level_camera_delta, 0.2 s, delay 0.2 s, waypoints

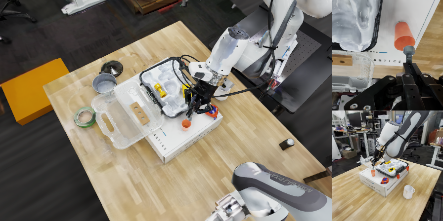R 95 794 393, -36 85 -37, 69 -2 -72, 8. Camera 1027, 0 89 46, 100 0 0

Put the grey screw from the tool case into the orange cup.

R497496499494499509492
